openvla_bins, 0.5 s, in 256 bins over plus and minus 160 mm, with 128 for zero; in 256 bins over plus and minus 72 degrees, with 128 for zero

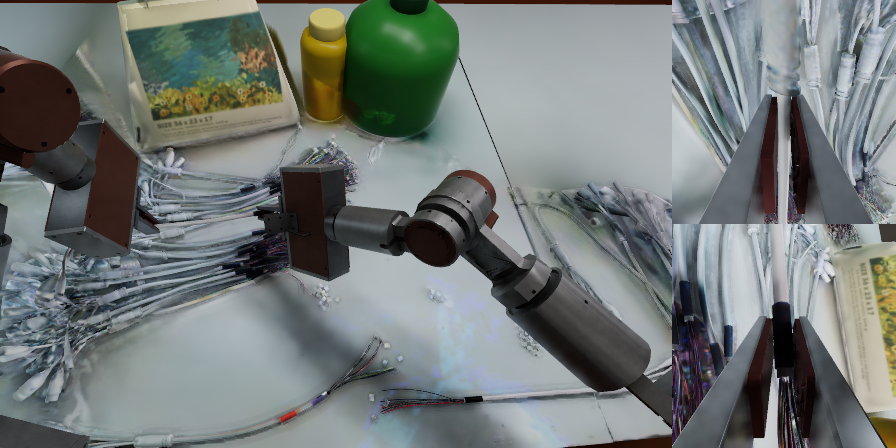R -113 -19 557, -72 -12 68, -7 -97 -24, 9. L -294 3 534, 3 39 92, -13 -91 39, 5. Camera 587, 4 -50 -87

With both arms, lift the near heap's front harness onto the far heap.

124 85 165 127 133 140 0 123 67 171 127 133 139 0
